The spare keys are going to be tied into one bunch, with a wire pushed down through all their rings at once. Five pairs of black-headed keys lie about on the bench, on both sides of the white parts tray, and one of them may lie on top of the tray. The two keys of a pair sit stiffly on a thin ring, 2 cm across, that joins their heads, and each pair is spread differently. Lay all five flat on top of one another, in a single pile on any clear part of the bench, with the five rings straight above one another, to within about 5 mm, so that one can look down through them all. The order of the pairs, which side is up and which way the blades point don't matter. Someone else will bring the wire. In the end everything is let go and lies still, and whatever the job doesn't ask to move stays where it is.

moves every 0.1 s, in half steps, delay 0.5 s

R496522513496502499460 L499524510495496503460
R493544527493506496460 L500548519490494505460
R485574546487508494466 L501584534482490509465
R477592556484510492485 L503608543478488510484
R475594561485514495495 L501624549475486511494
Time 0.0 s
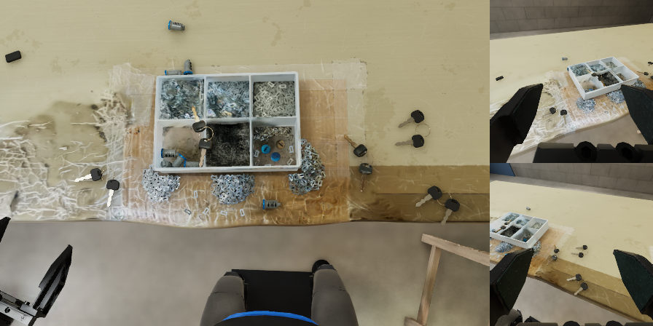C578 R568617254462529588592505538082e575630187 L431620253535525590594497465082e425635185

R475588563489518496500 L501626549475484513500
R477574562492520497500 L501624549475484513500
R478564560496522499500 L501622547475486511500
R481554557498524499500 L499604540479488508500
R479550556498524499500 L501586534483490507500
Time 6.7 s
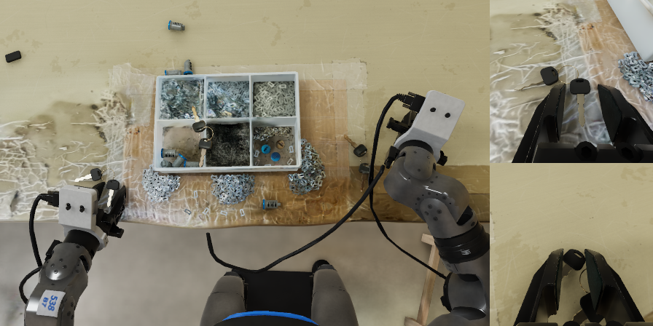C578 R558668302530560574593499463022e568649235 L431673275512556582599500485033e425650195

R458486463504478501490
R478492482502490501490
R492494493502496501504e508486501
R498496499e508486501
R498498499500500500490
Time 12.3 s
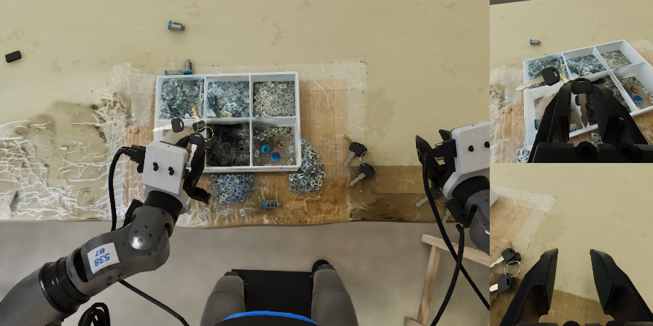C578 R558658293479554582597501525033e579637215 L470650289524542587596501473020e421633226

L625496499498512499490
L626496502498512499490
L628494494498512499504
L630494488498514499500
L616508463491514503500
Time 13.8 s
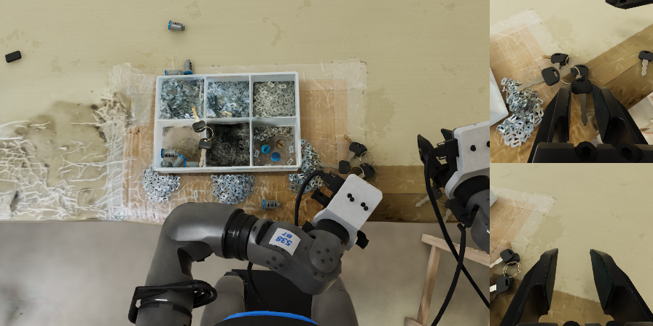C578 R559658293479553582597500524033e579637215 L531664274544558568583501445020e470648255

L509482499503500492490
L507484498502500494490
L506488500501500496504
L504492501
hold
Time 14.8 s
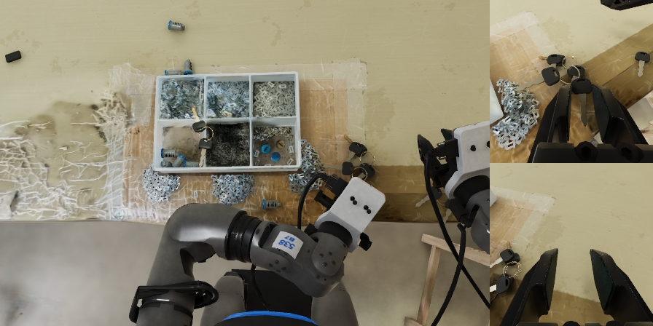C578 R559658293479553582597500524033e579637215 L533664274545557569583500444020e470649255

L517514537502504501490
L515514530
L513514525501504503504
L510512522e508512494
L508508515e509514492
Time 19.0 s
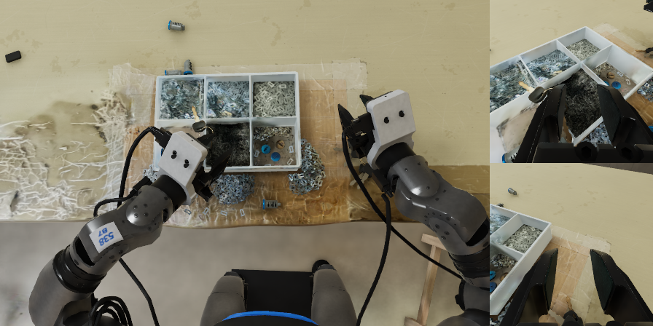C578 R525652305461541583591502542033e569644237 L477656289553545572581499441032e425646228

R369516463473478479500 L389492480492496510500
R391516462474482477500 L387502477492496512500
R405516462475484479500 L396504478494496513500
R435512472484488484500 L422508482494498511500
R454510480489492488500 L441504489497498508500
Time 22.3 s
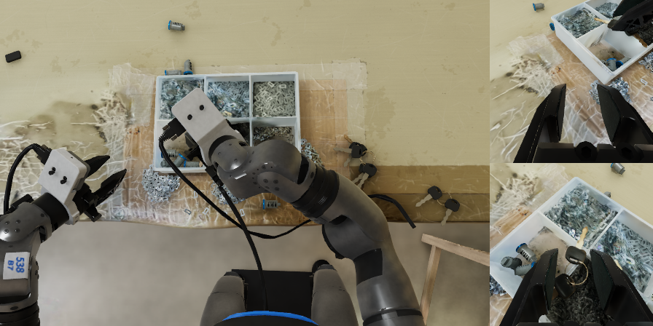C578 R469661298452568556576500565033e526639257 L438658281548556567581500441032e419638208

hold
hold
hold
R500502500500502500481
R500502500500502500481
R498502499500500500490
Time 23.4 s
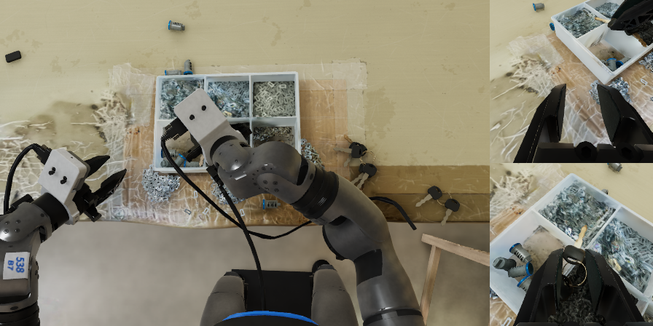C578 R470662299453567557577500564022e526640257 L438658281548556567581500441032e419638208

R498472499
R499464502
R506470506
R507478504
R505486504
R506490506
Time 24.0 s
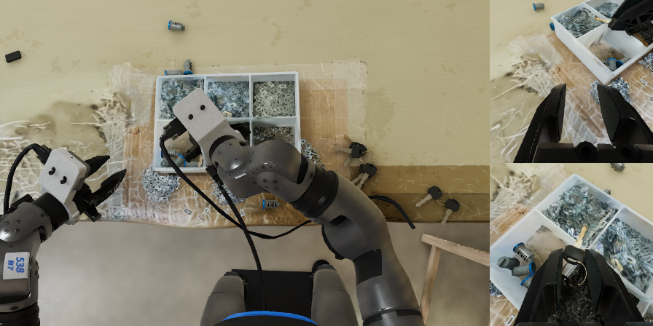C578 R469661298452568555576501565022e526639257 L438658281548556567581500441032e419638208

R506492506
R504492506
R504492506
R506492506
R504494506
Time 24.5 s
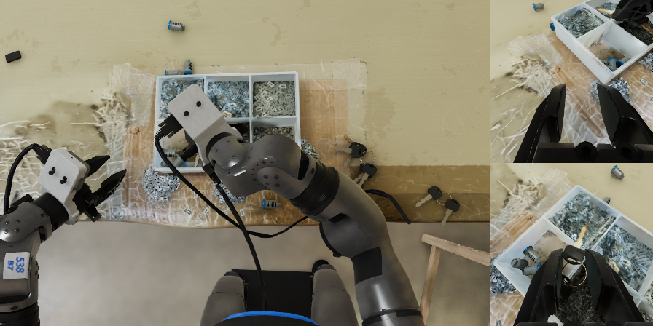C578 R468657298451568555576502565022e525636257 L438658281548556567581500441032e419638208

R503496503
hold
hold
hold
hold
R523494506505496504490
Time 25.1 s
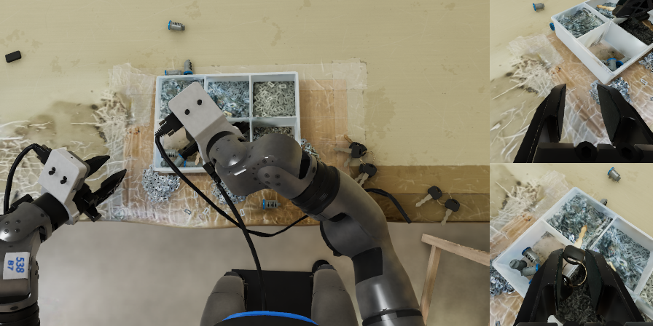C578 R469656298452568556576501565022e525636258 L438658281548556567581500441032e419638208

R549488512510492508490
R579482516516488514490
R587480512520482517490
R596478511520480517490
R591478505520478517490
R592482495513478513490
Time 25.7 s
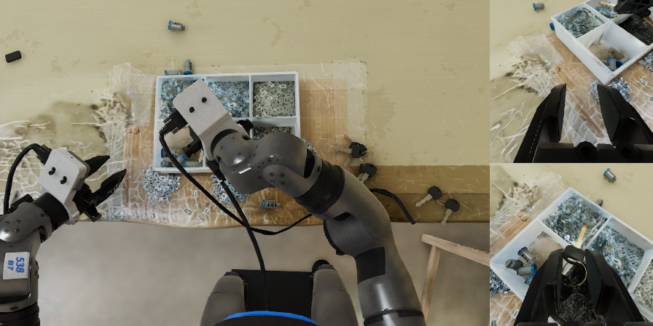C578 R472656300452567557576501565022e529636257 L438658281548556567581500441032e419638208

R594488485509478509490
R599490480506480506490
R602494477505480504490
R602500466500478500490
R609508463499480496490e555482430
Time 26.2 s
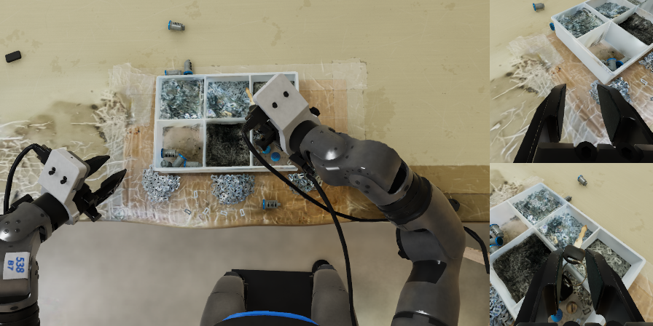C578 R492654303440556557570501572022e550640254 L438658281548556567581500442032e419638208

R609518450496480488490e546480431
R613516447495480484490
R599514449494482481490
R582514456495486484490
R561512470497492489490
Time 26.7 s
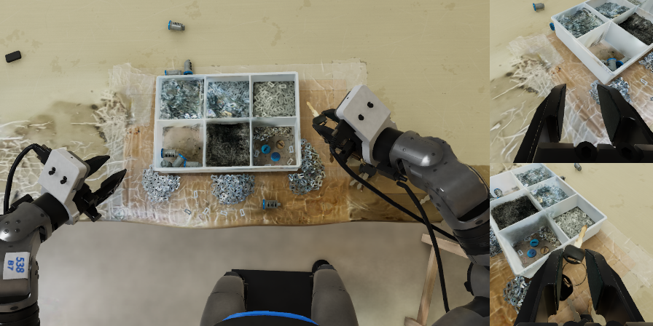C578 R517654298431554549559502581022e570636240 L438658281548556567581500442032e419638208

R545508479499494491490
R526500492
R516500497
R510500501
R510502501
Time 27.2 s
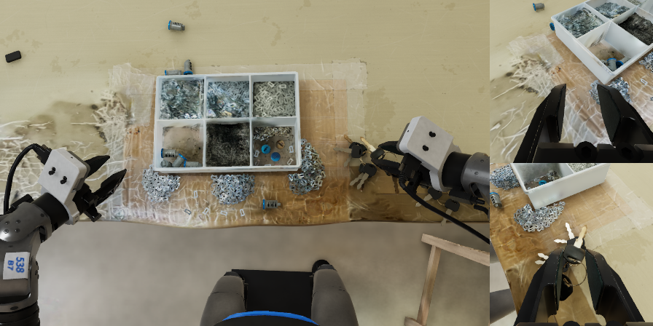C578 R539659286432564535547502588022e578629226 L438658281548556567581500442032e419638208

R510502501
R510502501
R508500501
R506500500
hold
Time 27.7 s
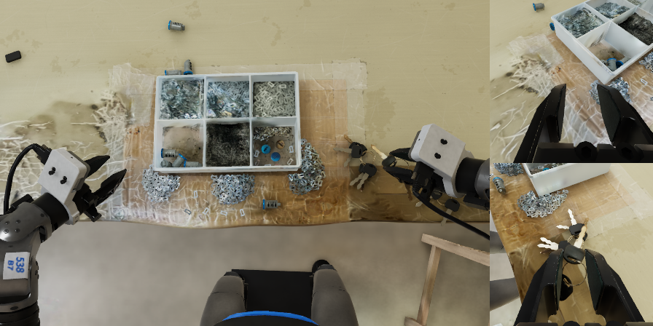C578 R543660283433566532544501590022e579628224 L438658281548556567581500442032e419638208

hold
hold
hold
R479510512
R463516522500498500490
R466518518
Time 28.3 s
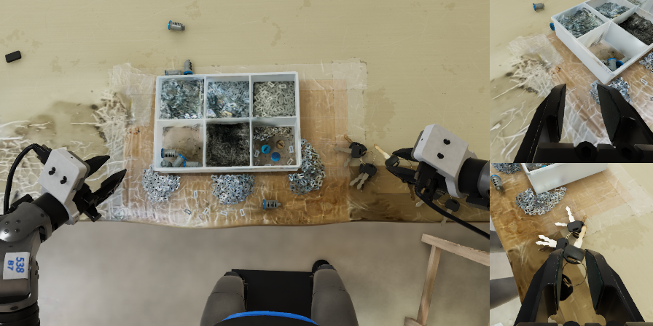C578 R544660284433567533545501589022e579628224 L438658281548556567581500442032e419638208

R473524512
R473522510497498497490
R469518511
R476516509
R481512506
R486514504
R491516503
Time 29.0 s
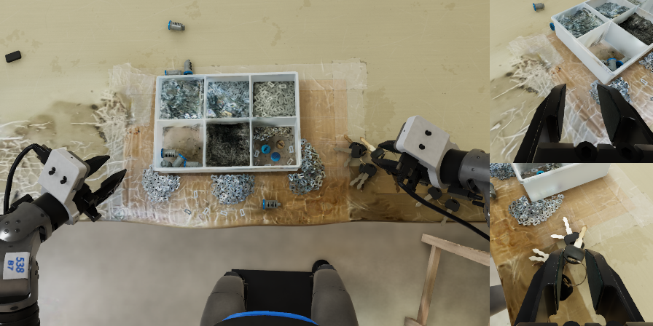C578 R539662287433566533544501590022e577631228 L438658281548556567581500442032e419638208

R493518502
R493520502
R494518500
R494512500
R496506501
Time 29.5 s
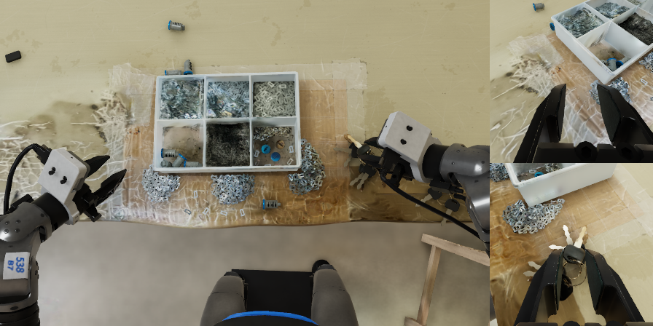C578 R535665289433567532544501590022e576633231 L438658281548556567581500442032e419638208

R496504499
R494502498
R494502498
R494502498
R496500499
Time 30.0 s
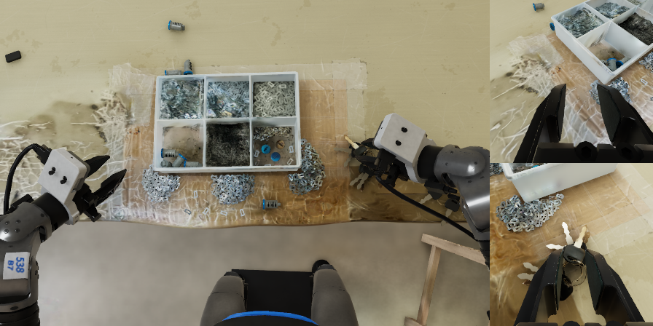C578 R534668289433567532544501590022e575635232 L438658281548556567581500442032e419638208

hold
hold
hold
hold
hold
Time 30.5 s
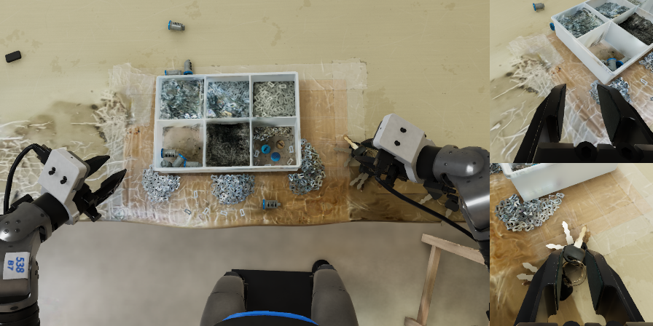C578 R534668289433567532544501590022e575635232 L438658281548556567581500442032e419638208

R500500500500500500514
R500500500500500500512
R500500500500500500508
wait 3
R500476500
R500450500
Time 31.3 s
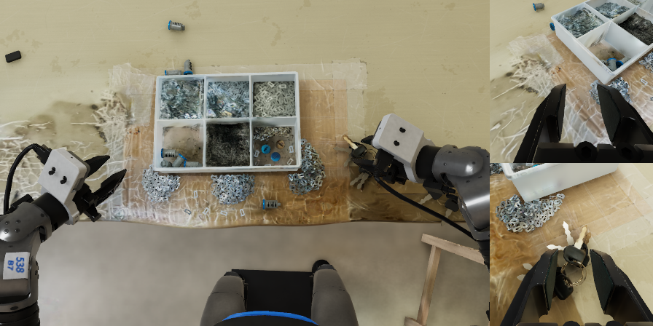C578 R534668289433567531543501590032e575635232 L438658281548556567581500442032e419638208

R516458490499520504500
R530478480500542506500
R538494475502556507500
R530482478508556509500
R531476483512558508500
R535478482511558506500
R537476485513558504500e502530448
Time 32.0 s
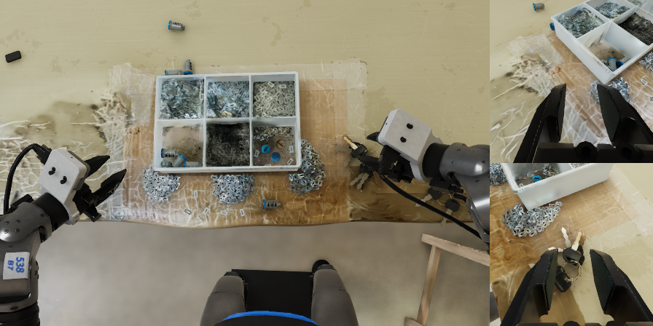C578 R536664289436568536550501587032e576632230 L438658281548556567581500442032e419638208

R539480484511558504500e498540455
R542484482510558501500
R544490477506558500500
R542496474506560502500
R540496473506560502500
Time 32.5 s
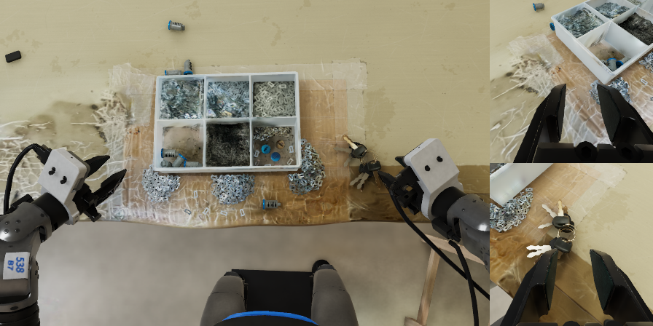C578 R545664282456565562583502556032e580632215 L438658281548556567581500442032e419638208

R542500474506560502500
R543506472504560501500
R543514472504560499500
R542522470502560501500
R537522470500554500500
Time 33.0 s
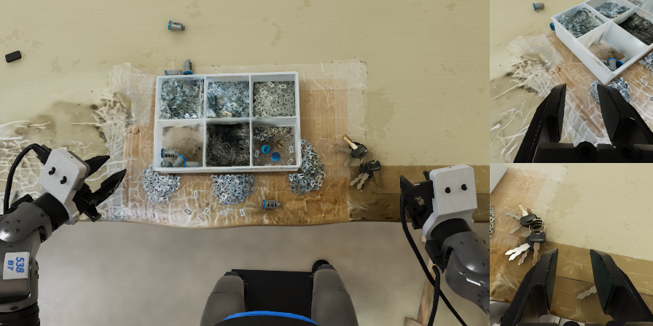C578 R554662277488560579599501514032e579640206 L438658281548556567581500442032e419638208

R533518475501546498500
R523514480499532497500
R516514484499522497500e500500500
R510510489497512497500e505492497
R505508491496506499500
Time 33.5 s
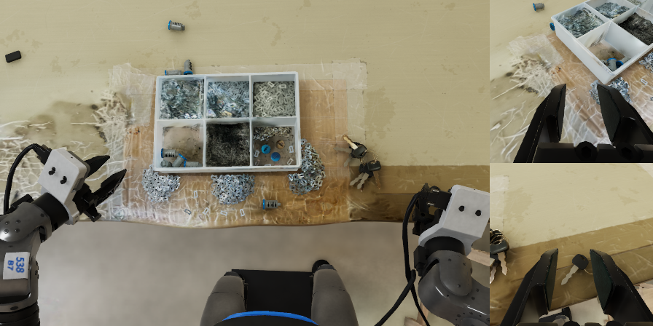C578 R563663272524556579595502470032e576646203 L438658281548556567581500442032e419638208

R503508492
R500508494
R500508494
R500508494
R499508496
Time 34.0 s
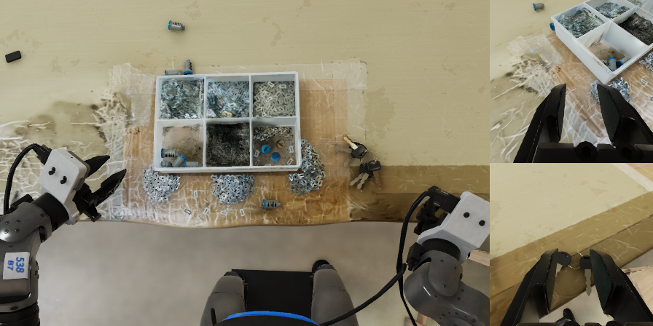C578 R567664270540555574587501452032e575649203 L438658281548556567581500442032e419638208

R499504497
hold
hold
hold
hold
R501512504500502500533
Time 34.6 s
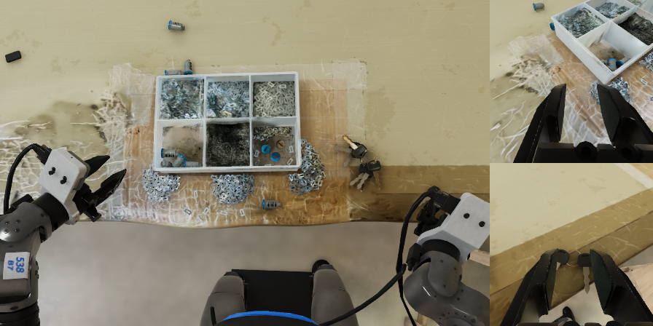C578 R567665269540556573587501451032e575648203 L438658281548556567581500442032e419638208

R504522508501502498533
R507524511503504499520
R509520511
R506514508
R504514506
R503514505
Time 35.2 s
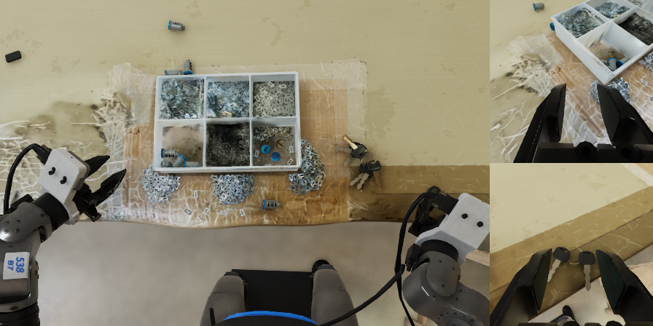C578 R567666269540556572587501451054e575649203 L438658281548556567581500442032e419638208

R503516503
R503516503
R501510503
R501504503
hold
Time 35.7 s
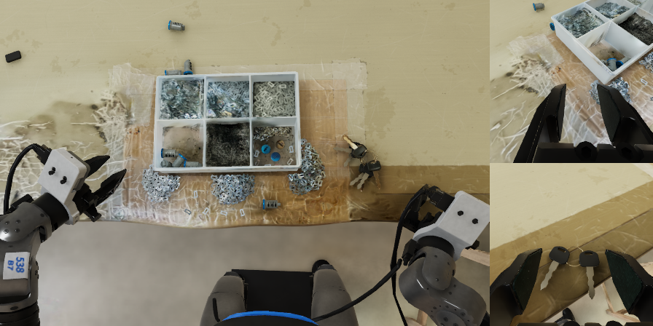C578 R567671270542556572586501450065e573652202 L438658281548556567581500442032e419638208

hold
R502502501500500500481
R500502500498500499481
R498502499500500500489
R498502499498500499493
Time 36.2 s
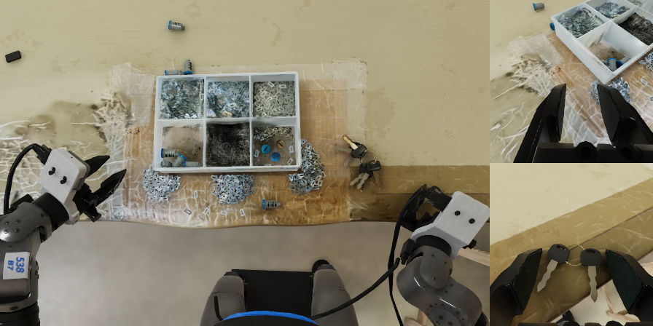C578 R568673271542555572586501449065e572653202 L438658281548556567581500442032e419638208

R500502500498500499493
R500502500498500499493
R501476498
R501450498
R465440511502484501490
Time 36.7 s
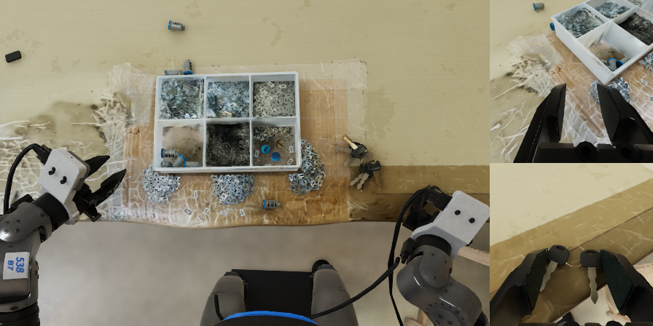C578 R568673271542555572586501449053e572653202 L438658281548556567581500442032e419638208

R429444525504468501490
R406466530502456501504
R400484528498454499500
R412498523496460501490e502484558
R424502519496466499490e500484551
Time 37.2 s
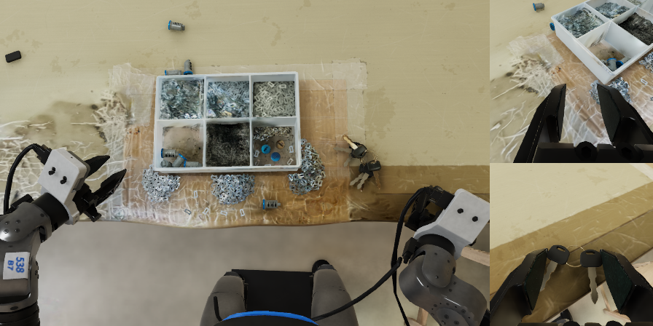C578 R567669271542556572587499450053e574651205 L438658281548556567581500442032e419638208

R450506511496478501504
R463504509499486502500
R484502505499494502490
R492496506e502494507
R501494504502500501504
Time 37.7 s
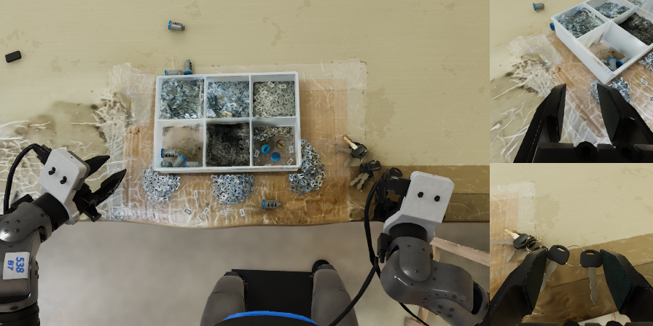C578 R548662278518555582598500479053e575648217 L438658281548556567581500442032e419638208

R501494504
R501494504504500501490
R501494504
R503494505502502501504
R503494503
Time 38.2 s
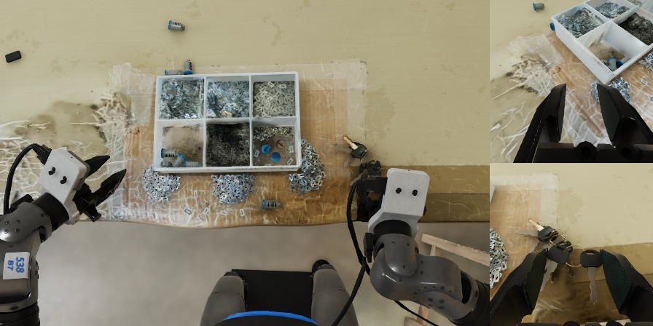C578 R542663279510557582599499488053e575647222 L438658281548556567581500442032e419638208

R503496503502502501490
hold
R500498500500500500504
hold
R500500500500500500490
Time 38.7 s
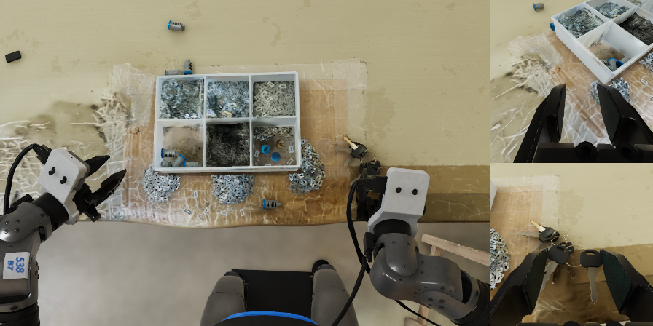C578 R542663279509556582599500489053e575646222 L438658281548556567581500442032e419638208

hold
R500500500500500500504
R492504516
R484506528500504500490
R482512534
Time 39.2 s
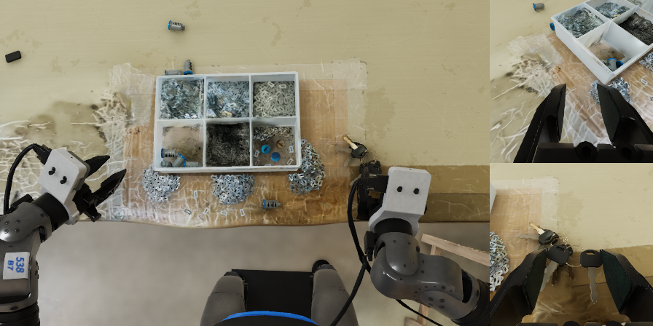C578 R542662279510556582599500488053e575646222 L438658281548556567581500442032e419638208

R489514528497506497504
R495514522497504497500
R494510519499502497490
R497506514
R497508509501500498504e499494508
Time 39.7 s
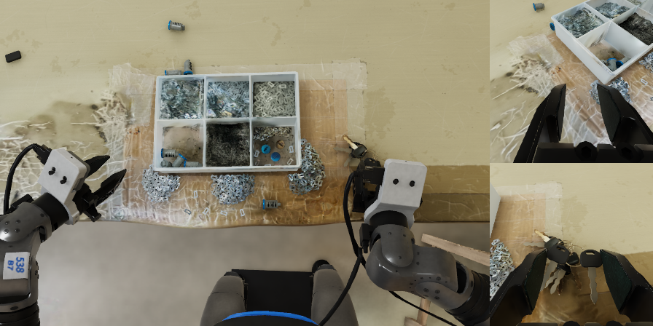C578 R540662283509555583599502487053e573648225 L438658281548556567581500442032e419638208

R496514505e501496503
R496516505503500499490
R496514505
R497510501500500500504
R497504501
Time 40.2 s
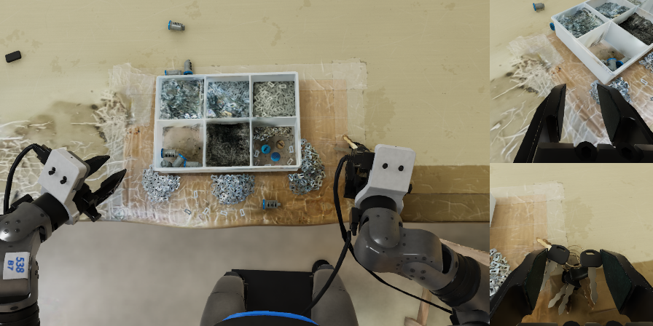C578 R539664287512556582599501485053e570650230 L438658281548556567581500442032e419638208

R497502501500500500490
hold
R496500501502498501504
R496498501
R497498501502500501490
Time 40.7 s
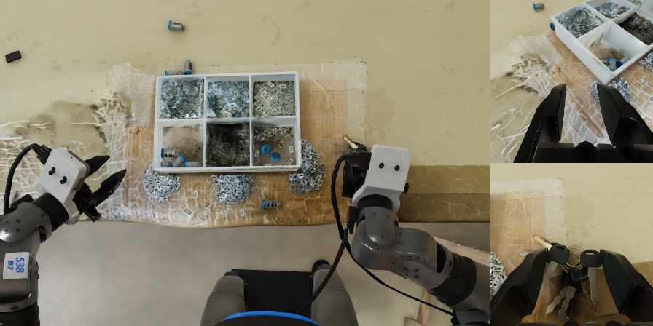C578 R539667288513556582599500484053e570650230 L438658281548556567581500442032e419638208

hold
R498500499500500500504
hold
R500498500500498500490
R500498500500500500514
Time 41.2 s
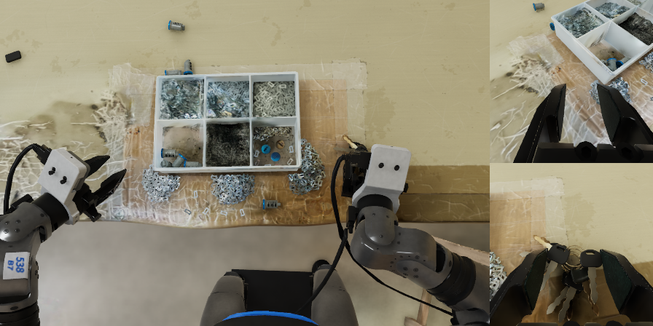C578 R539667288513556582599500484053e570650230 L438658281548556567581500442032e419638208

R500498500500500500512
R498500499500500500508
hold
hold
hold
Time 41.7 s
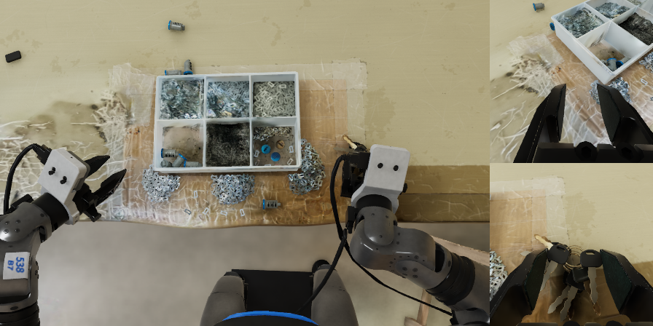C578 R538667288513556582599500484053e570650230 L438658281548556567581500442032e419638208

R500484500
R500468500
R515448499511500497500
R530438497522500497500
R532446500524500497500
R520454503521500501500
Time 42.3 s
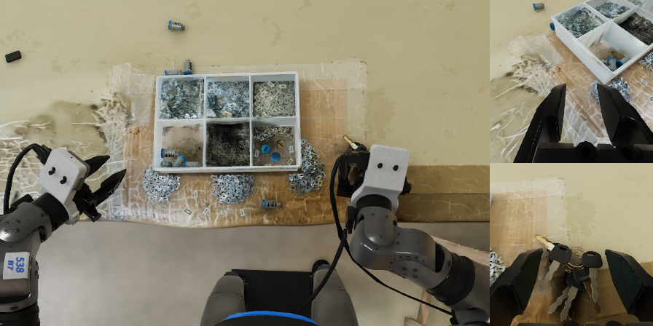C578 R538667288513556582599500484064e570649230 L438658281548556567581500442032e419638208

R511472504513500500500
R508486503506500500500
R505494504
R503498503
R504498501
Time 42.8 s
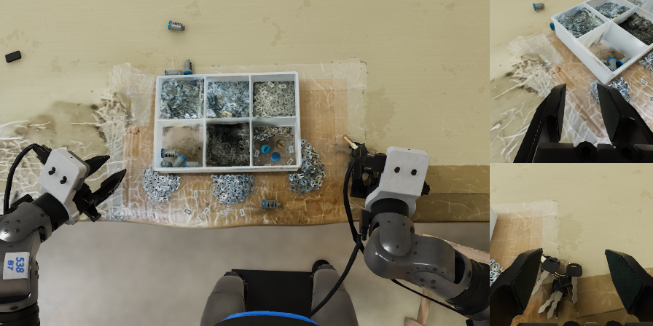C578 R542657287514548587599499485064e574645228 L438658281548556567581500442032e419638208

R504498501
R504498501
R504500501
hold
hold
